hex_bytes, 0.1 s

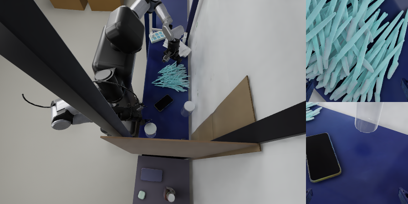R -32 1015 345, 82 50 26, 34 -7 -94, 101. L 160 1042 799, 0 98 -18, -75 12 65, 102. Camera 1176, 0 92 39, 100 0 0

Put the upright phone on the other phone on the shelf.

7F07749168D07B479B0618047FF801800800800000
